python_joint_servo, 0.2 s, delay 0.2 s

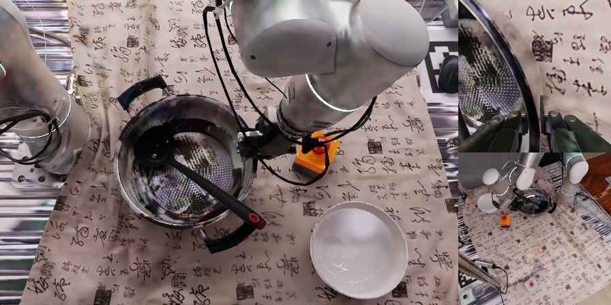R joints -16 -24 22 118 -9 30 -80, 402 -63 76, -34 -1 -94, 94 3 -34, 11. Camera 361 -347 832, 0 36 -93, 100 0 0
arm.servo_j([-0.273, -0.423, 0.385, 2.063, -0.154, 0.531, -1.404])
arm.gripper.move(0.011)

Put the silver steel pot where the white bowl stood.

arm.servo_j([-0.282, -0.365, 0.399, 2.034, -0.132, 0.467, -1.419])
arm.gripper.move(0.000)
